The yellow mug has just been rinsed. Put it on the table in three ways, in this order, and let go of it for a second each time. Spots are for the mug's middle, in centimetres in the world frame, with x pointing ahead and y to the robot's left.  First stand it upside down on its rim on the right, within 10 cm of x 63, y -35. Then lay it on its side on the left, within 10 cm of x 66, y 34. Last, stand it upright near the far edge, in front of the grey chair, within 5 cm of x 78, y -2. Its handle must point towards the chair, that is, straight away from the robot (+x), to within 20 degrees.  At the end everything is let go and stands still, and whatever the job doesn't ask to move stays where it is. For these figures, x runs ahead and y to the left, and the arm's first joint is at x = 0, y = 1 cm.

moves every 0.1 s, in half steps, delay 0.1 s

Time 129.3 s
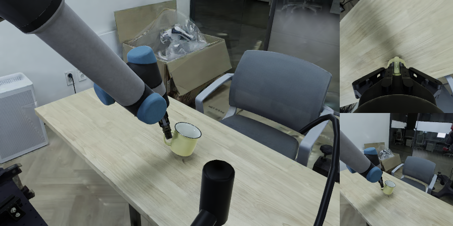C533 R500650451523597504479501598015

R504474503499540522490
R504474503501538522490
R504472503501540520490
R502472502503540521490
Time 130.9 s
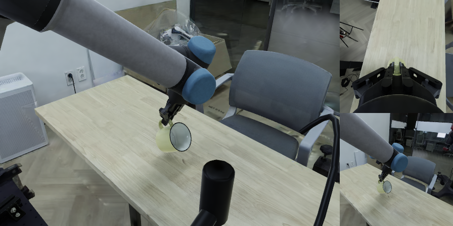C533 R498637451468592523561501579015

R504496501
R504496503
R504496503
R502498502
hold
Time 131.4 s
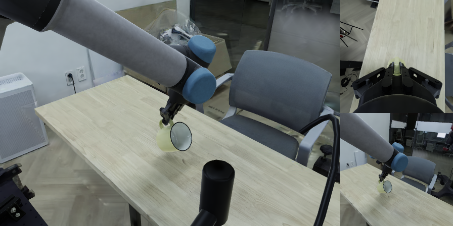C533 R499637452469592523561501579015

hold
R513500496502508500490
R551506481508526501490
R603514456514550502490
R650522427522574503490
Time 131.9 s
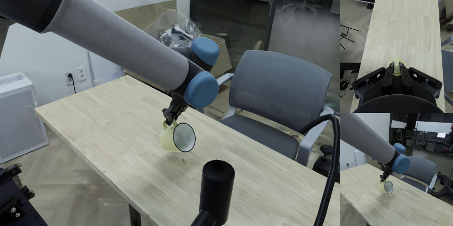C533 R504637450471591529568498573015

R679522393527590506490
R692518358533600509490
R690510332537600509490
R673504313539596510490
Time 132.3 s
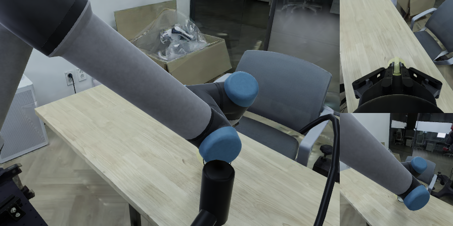C533 R537640430493583556597492524015

R643496309539584508490
R609492322535570507490
R574492353529554506490
R540496407520534505490
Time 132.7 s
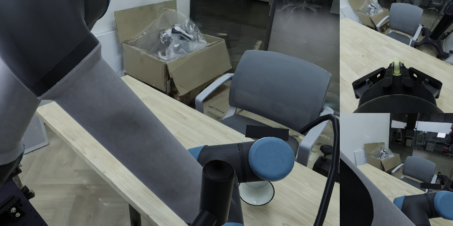C533 R562638397523568570596497472015

R514502458510516503490
R501506490
R498508498
R498506500
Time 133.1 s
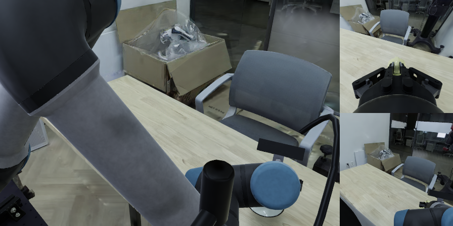C533 R566637388530564571592500461015

R498506500
hold
hold
hold
